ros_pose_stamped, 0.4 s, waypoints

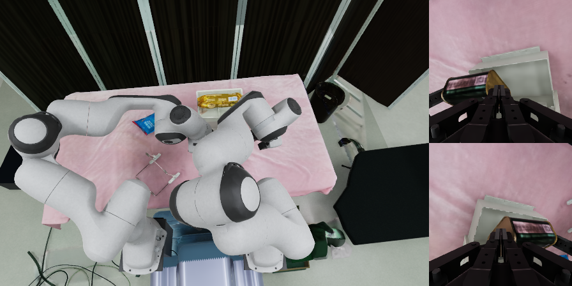R 358 -184 160, 7 40 -91, -37 86 35, 1. L 350 -58 161, 14 -38 -91, 22 91 -35, 1. Camera -161 -29 1145, 47 -2 -88, -2 -100 1
right_pose: {position: {x: 0.3583, y: -0.1840, z: 0.1598}, orientation: {x: -0.176, y: 0.962, z: 0.195, w: 0.070}}
right_gripper: {position: 0.0014}
left_pose: {position: {x: 0.3501, y: -0.0580, z: 0.1613}, orientation: {x: 0.095, y: 0.974, z: -0.188, w: 0.089}}
left_gripper: {position: 0.0014}

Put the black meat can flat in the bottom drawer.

right_pose: {position: {x: 0.3602, y: -0.1572, z: 0.1618}, orientation: {x: -0.172, y: 0.962, z: 0.201, w: 0.071}}
right_gripper: {position: 0.0001}
left_pose: {position: {x: 0.3508, y: -0.0474, z: 0.1651}, orientation: {x: 0.095, y: 0.972, z: -0.197, w: 0.089}}
left_gripper: {position: 0.0000}
